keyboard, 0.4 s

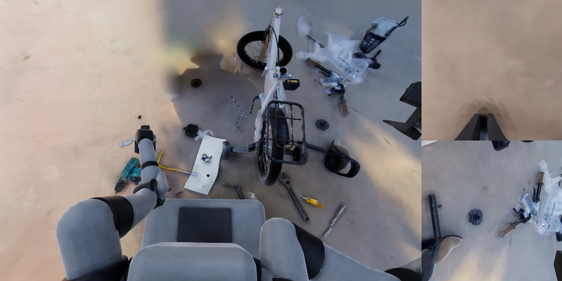R 498 401 289, -11 71 70, 44 -59 67, 89. L -354 916 387, -12 97 19, 99 10 10, 6. Camera 933, -1 90 43, 100 1 0

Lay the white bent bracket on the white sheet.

R> x1 L> w1 x6
